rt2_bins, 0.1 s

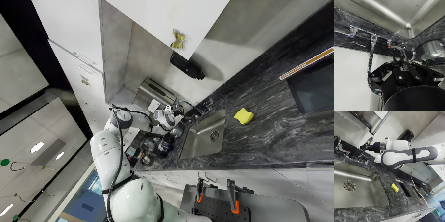R 734 314 194, 67 31 -67, -43 90 0, 20. Camera 42 -514 477, 60 79 -13, 36 -41 -84

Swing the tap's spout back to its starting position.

0 131 130 128 128 127 127 255
